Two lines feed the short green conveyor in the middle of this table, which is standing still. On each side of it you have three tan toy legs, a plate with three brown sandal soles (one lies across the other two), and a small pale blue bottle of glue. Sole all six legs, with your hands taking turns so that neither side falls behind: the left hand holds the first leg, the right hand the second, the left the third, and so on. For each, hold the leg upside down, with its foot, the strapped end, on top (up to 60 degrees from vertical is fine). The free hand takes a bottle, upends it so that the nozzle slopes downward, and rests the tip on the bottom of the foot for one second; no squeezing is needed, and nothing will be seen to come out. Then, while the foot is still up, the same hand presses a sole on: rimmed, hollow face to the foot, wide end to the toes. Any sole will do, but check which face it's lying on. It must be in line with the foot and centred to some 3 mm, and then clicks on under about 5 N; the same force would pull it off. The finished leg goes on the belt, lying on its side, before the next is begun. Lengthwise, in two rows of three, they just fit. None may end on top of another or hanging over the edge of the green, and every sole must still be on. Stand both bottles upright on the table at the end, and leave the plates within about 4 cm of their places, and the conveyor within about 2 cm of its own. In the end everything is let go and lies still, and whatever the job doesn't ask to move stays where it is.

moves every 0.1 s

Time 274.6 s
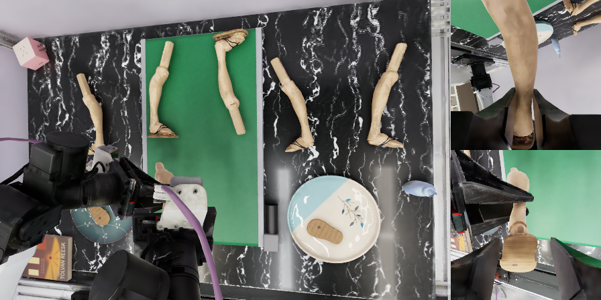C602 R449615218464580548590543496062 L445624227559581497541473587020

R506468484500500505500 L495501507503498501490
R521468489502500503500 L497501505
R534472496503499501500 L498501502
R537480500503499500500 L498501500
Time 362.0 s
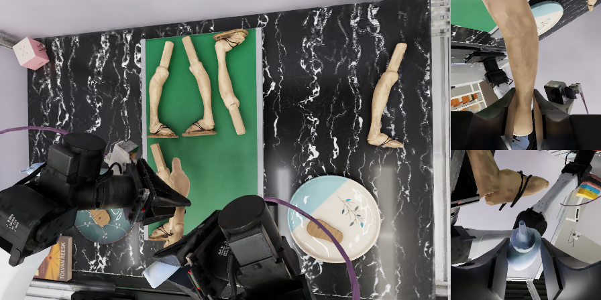C602 R451602205415552492530535411037 L451623223564577492553464576020

R496486486496496507490
R497488485496496506490
R497488486496496506490
R497488486496496506490
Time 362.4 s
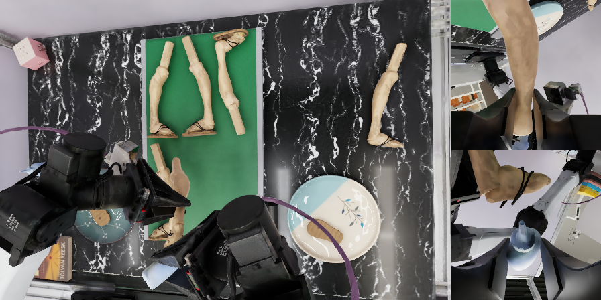C602 R450601204414550491530535411037 L451623223564577492553464576020

R498490486496497505490
R499492488497497504490
R500494492498498502490
R500496496
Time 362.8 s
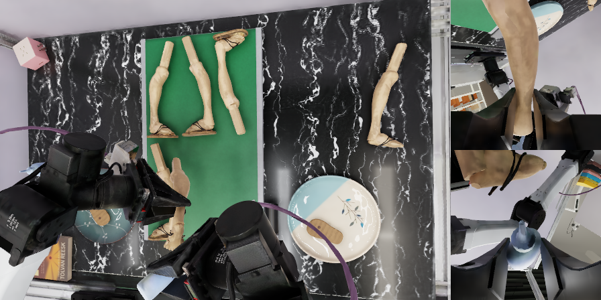C602 R450598201412546488531535411037 L451623223564577492553464576020

hold
hold
hold
hold
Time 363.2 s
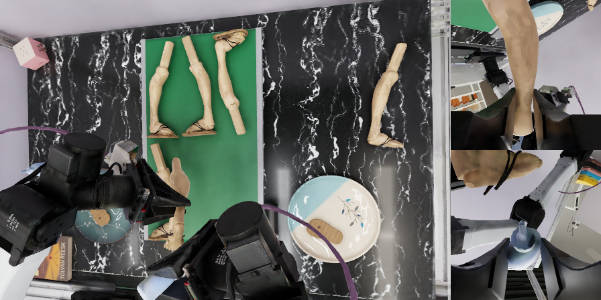C602 R450598201412546487531533411037 L451623223563577492553464576020

hold
R500500502
R500500503
R489502496
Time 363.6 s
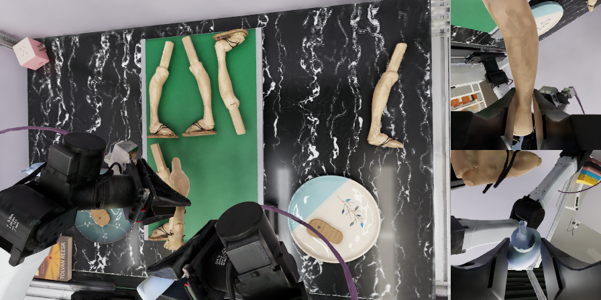C602 R450598200412546487531533411037 L451624223563577492553464576020

R478504490
R470508487
R471510489
R476510496501505499490
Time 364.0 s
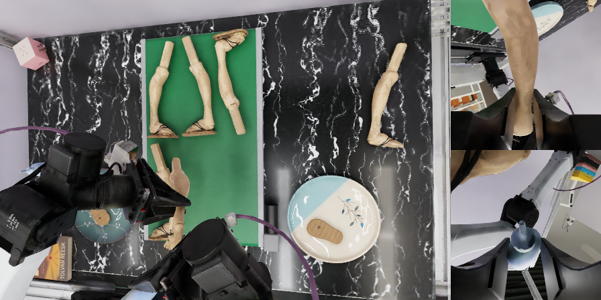C602 R442599194413546482535533412037 L451624223563577492553464576020

R485508504502506499490
R491510510502506499490
R495512514502505499490
R497513513502505499490
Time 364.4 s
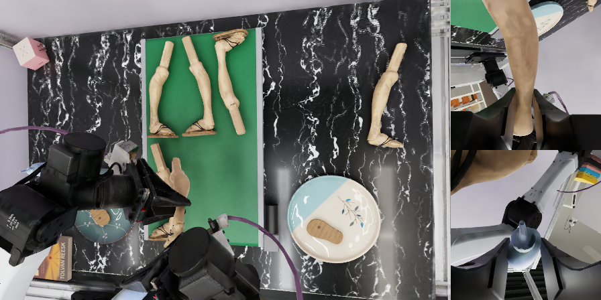C602 R438600194412545484533533412037 L451624223563577492553464576020

R498515513501504498490
R498518514501504498490
R499518514501504498490
R498520516500504498490
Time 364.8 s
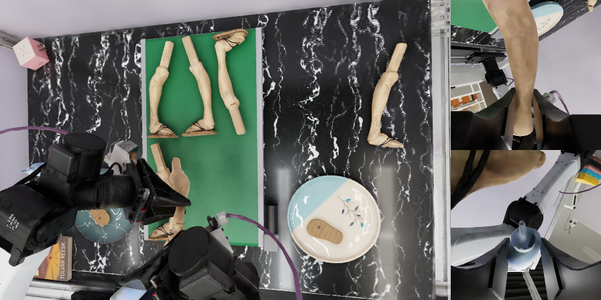C602 R438600195412545485533535412037 L451624223563577492553464576020

R498523517500504497490
R498523517499504497490
R500521515500504497490
R501518513500503497490
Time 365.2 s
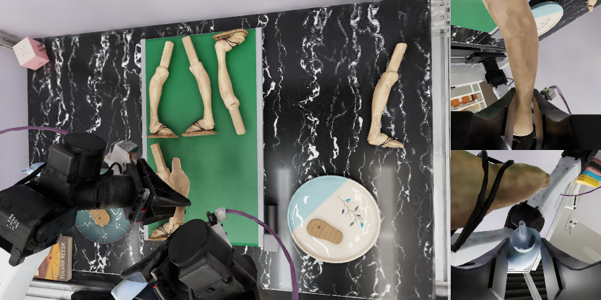C602 R437602196412545485533534412037 L451624223563577492553464576020

R501516512500503498490
R501516511500503498490
R501515511500503498490
R501514510500503498490
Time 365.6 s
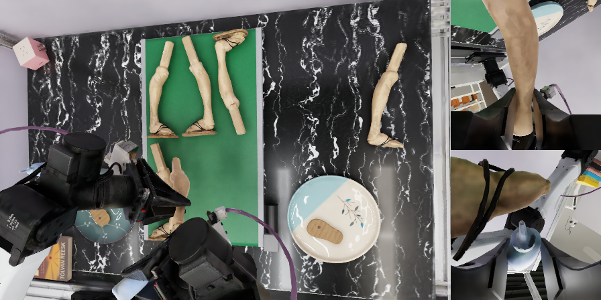C602 R437603197412545485533534412037 L451624223563577492553464576020

R501513509500503498490
R501510508500503498490
R500505505
R500503502
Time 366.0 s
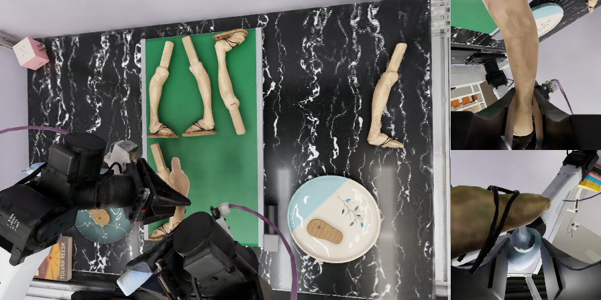C602 R437606198412546487532534411037 L451624224563577493554464576020

hold
hold
L501498499
L501498499
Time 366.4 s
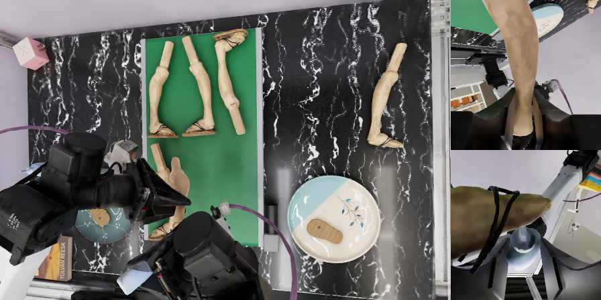C602 R437606199412546487531534411037 L451624224563578493554464576020

L501498499
L501498499
L501498499
L501498499
L501498499
L501498499
L501498500
L501498499
L501498499
R501495496 L501498500
R502491493 L501498500
R512483493501500499490 L501498500
R523476493501500498490
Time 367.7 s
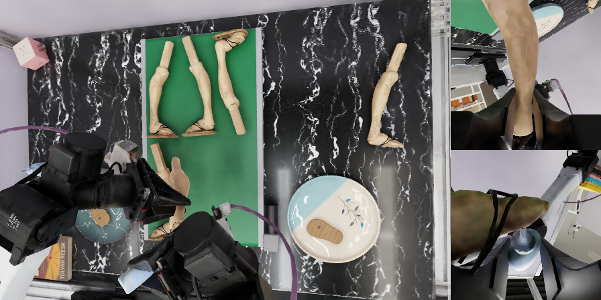C602 R437606199413547487531533411035 L451624224563578493554464576020

R537475495504500494490
R547473497509499491490
R545477493510498490490 L499501502
R546488490510497487490 L499501502
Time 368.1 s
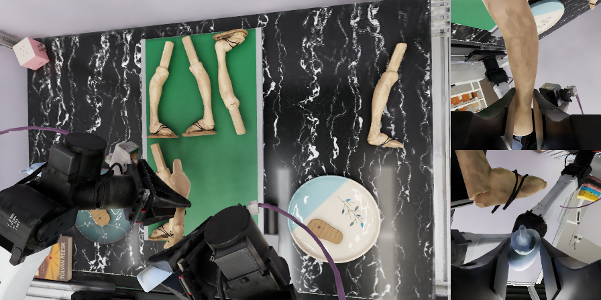C602 R450602203417556494530534411035 L451623223564576491553464577020

R546499489510496484490 L499501502
R540501489510496485490 L499501502
R541502492511496484490 L499501502
R543505494512497483490 L499501502
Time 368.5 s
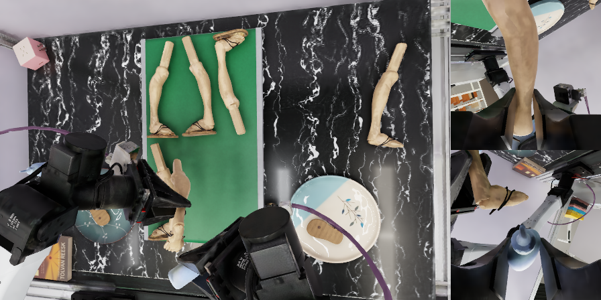C602 R461606203427569498536536414035 L451623223564576491553464577020

R538503495511497485490 L499501502
R540504497512497484490 L499501502
R541504497513497483490 L499500502
R537500497513497485490 L500500502
